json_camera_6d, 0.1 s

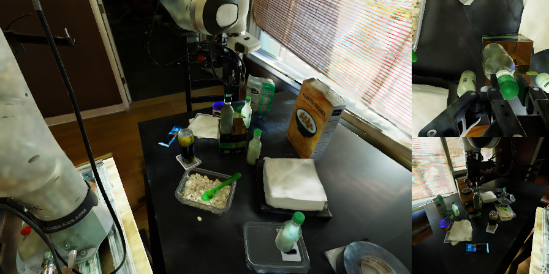R 76 -143 713, 2 76 65, -3 -65 76, 25. Camera 629, -1 -76 -65
{"arm": {"position": [0.076, -0.143, 0.713], "rotation": [-0.999, 0.034, -0.009, -0.029, -0.651, 0.759], "gripper": 0.025}}

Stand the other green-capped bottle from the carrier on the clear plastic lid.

{"arm": {"position": [0.073, -0.186, 0.674], "rotation": [-1.000, 0.027, -0.016, -0.030, -0.649, 0.760], "gripper": 0.000}}
